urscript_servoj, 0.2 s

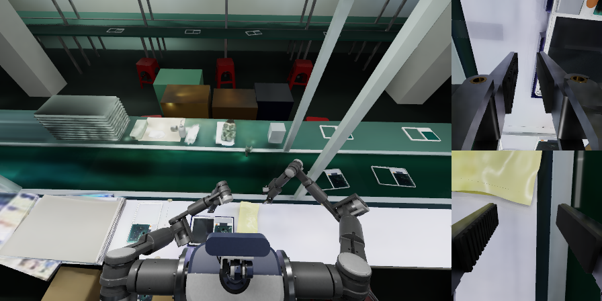R joints -35 60 42 -93 69 100 -42, 468 -216 121, 0 25 -97, 100 -1 0, 57. L joints -120 -108 151 -92 -15 134 17, 399 137 90, -1 25 -97, -100 -8 -1, 19. Camera -67 32 1263, 63 1 -77, 2 -100 1
servoj([-0.6168, 1.0473, 0.7305, -1.6172, 1.2030, 1.7396, -0.7251]) # right
rq_move(60) # right
servoj([-2.0888, -1.8790, 2.6345, -1.6093, -0.2607, 2.3430, 0.2936]) # left
rq_move(191) # left

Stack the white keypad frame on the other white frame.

rq_move(56) # right
servoj([-2.0822, -1.8935, 2.7285, -1.6004, -0.2974, 2.3488, 0.2714]) # left
rq_move(184) # left
